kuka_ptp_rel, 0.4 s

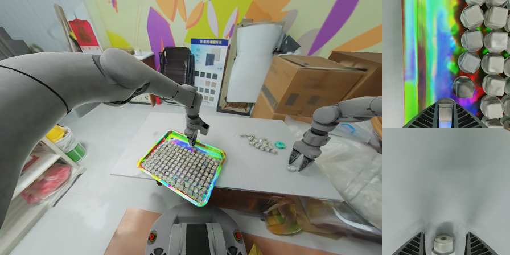R joints 57 -58 -162 -58 -161 -30 -52, 410 -579 31, -13 -5 -99, -95 -28 14, 47. L joints -48 -1 138 -60 -45 13 -52, 567 8 44, 3 -1 -100, -87 50 -4, 15. Base. Camera 51 25 646, 75 -1 -66, -1 -100 0

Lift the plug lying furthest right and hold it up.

R: PTP_REL {A1 -1.53, A2 0.46, A3 0.35, A4 1.00, A5 0.03, A6 -0.06, A7 0.76}
L: PTP_REL {A1 0.03, A2 0.04, A3 0.00, A4 -0.07, A5 0.00, A6 0.11, A7 0.03}
L: GRIP(29.9)
